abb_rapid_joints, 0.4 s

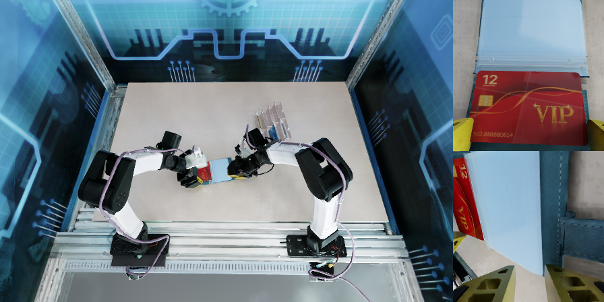R joints 32 110 58 -18 -38 31, 262 -14 24, -11 67 -74, 10 -73 -68, 22. L joints -18 97 43 -15 33 54, 278 121 23, 11 -60 -79, -98 -19 1, 84. Camera -159 -6 953, 50 1 -87, 1 -100 -1
T_ROB_R: MoveAbsJ [32.3,110.2,58.1,-18.3,-38.0,31.0], vmax, fine, tool0;
T_ROB_R: g_MoveTo 22.0;
T_ROB_L: MoveAbsJ [-18.1,96.9,43.2,-14.9,33.0,54.0], vmax, fine, tool0;
T_ROB_L: g_MoveTo 84.4;

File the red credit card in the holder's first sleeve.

T_ROB_R: MoveAbsJ [32.2,110.9,57.2,-16.5,-37.9,31.0], vmax, fine, tool0;
T_ROB_L: MoveAbsJ [-19.1,97.7,42.5,-12.4,32.9,52.4], vmax, fine, tool0;
T_ROB_L: g_MoveTo 73.5;
